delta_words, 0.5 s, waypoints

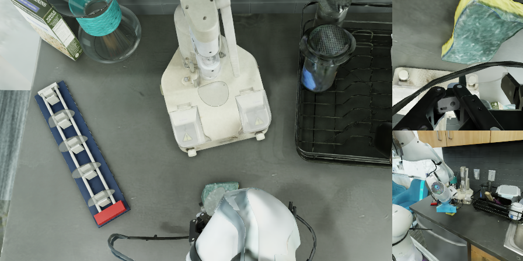R -46 818 129, -29 74 61, -91 -2 -41, 50. Camera 888, -10 95 31, 99 10 0

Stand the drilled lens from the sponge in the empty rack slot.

R left 93 up 27 away 63 tipnear 18 cw 16 tipleft 24 close 40
